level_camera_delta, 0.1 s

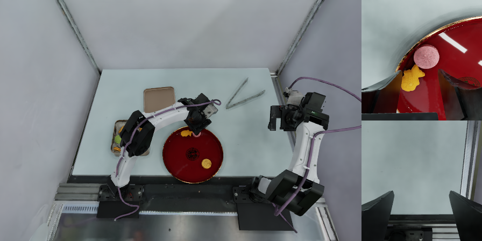R 413 757 416, 1 83 56, 100 0 -1, 85. L 51 906 485, 28 94 20, 56 1 -83, 56. Camera 959, -2 86 51, 100 2 0

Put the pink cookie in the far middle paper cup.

R500500500500500500500 L512499494500503500499
